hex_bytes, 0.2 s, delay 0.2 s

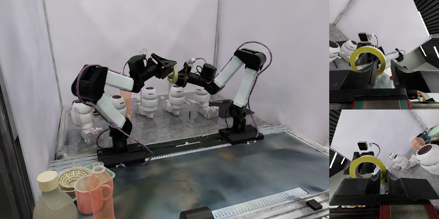R 34 309 1244, -96 -28 5, -19 78 59, 17. L 36 235 1183, 70 -31 65, 21 -77 -60, 43. Camera 584, 0 37 93, 100 0 0

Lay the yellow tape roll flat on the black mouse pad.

7FB80C7887FE7AB833FFF8398296E17DD78E7CF7C3
